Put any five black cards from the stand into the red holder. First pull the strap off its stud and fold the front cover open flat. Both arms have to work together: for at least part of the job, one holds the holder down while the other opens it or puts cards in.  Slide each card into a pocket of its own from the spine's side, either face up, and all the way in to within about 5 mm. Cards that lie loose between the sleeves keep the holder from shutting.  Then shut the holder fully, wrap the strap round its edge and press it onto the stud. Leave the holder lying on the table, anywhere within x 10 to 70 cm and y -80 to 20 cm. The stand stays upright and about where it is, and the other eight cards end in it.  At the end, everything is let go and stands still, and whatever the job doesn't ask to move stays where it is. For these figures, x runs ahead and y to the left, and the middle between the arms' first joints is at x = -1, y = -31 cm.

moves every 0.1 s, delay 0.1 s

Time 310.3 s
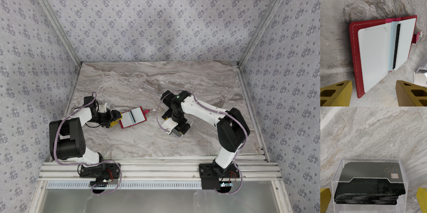C560 R522719344494600494426500567092 L446727358565573523567431529044

R501503503 L502505509502498501495
R502504503 L501504508502499501495
R502506504 L500503507501499501495
R503506504 L501503506501499501495
R502507504 L501503505500499501495
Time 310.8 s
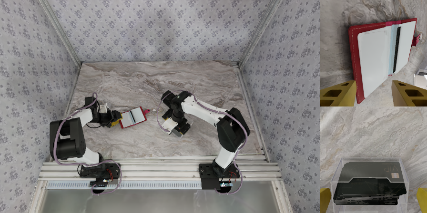C560 R523720344494600494426500568092 L446728358564572525567431528035

R502507503 L501503505500499501495
R501506503 L500504504500500501495
R501504503 L499504503500500501495
R500504503 L499504502500500501495
R501504502 L499503501
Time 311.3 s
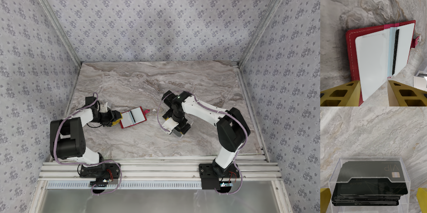C560 R523720345494600494427499568092 L446728359564572526566431528026

R500504502
R501503501
R501503500
R500503500
R500503500
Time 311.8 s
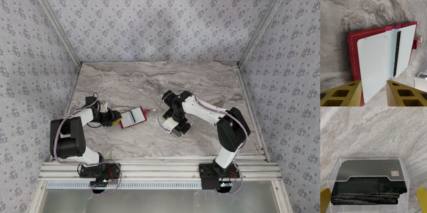C560 R523720345494600495427499568092 L446729360564572526567431528024

R500503500
hold
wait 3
R500501501 L501502500
R501502501499500501500 L501505500
R501503501 L501507500
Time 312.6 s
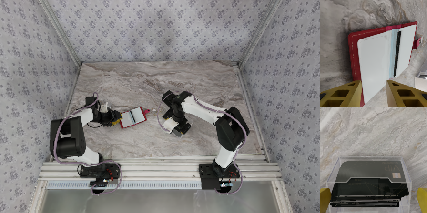C560 R523721345494600494426500568092 L446729360564572526567431528024

R501503500 L500508500
R500504498 L499508501
R500505497 L499508501
R500504497 L499505502
R500504498 L498505502
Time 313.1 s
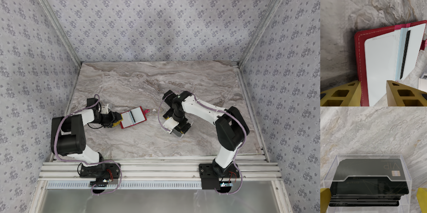C560 R524722346494600494427500568092 L447732359564573525567431528024

R500504498 L498506502
R501504497 L498508501
R501504497 L499509501
R501503497 L499508501
R500502498 L498508500
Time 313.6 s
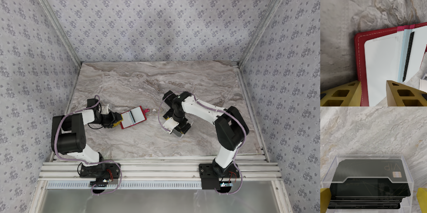C560 R524723346494600494426500568092 L447733360564572526566431528024

R500502497 L498508500
R500502497 L498508499
R500502498 L497508499
R500501498 L497508499
L497508499
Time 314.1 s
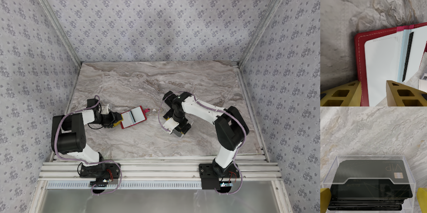C560 R524723346494600494426500568092 L447733360565571526566430527024

L497508499
L497508499
L497508499
L497508499
L497508499
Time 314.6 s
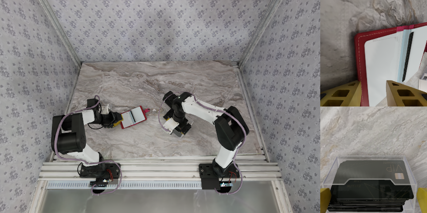C560 R524724345494600493426500568092 L447733360565571526566430527024

L497508499
L497508499
R499500500500500500495 L497508499
R499500500500500500495 L497508499
R499500500500501500495 L497508499
R499500500501501500495 L497508499
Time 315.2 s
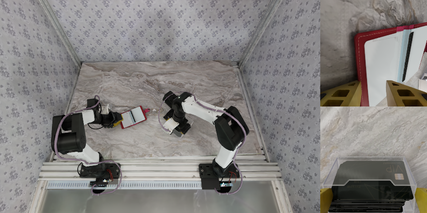C560 R524724345494600493426500568088 L447733360565571526566430527024

R499500500501500500495 L497508499
R500500500501500500495 L497508499
R500500501 L497508499
L497508499
R500500501500500500508 L497508499
